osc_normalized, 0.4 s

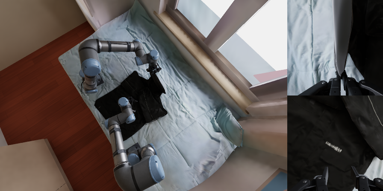R 177 -79 169, -2 -18 -98, 63 -76 12, 49. L 583 172 197, -1 0 -100, -100 -2 1, 9. Camera 247 -220 1318, 11 18 -98, 86 -52 0

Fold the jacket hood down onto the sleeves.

[-0.620, -0.351, -0.024, -0.001, 0.116, 0.817, -0.15, -0.629, -0.014, -0.257, 0.000, 0.000, 0.000, 1.00]
